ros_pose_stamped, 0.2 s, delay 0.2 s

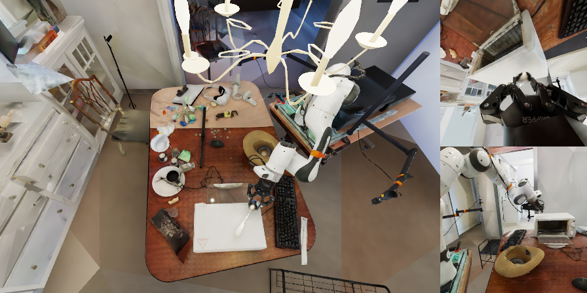R 730 422 273, 60 34 -72, -51 86 -1, 44. Camera 991 578 1195, -24 -49 -84, -90 43 0
pose: {position: {x: 0.7295, y: 0.4217, z: 0.2726}, orientation: {x: -0.246, y: 0.895, z: 0.093, w: 0.360}}
gripper: {position: 0.0442}

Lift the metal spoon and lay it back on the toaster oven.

pose: {position: {x: 0.7409, y: 0.3725, z: 0.2773}, orientation: {x: -0.228, y: 0.898, z: 0.088, w: 0.366}}
gripper: {position: 0.0039}
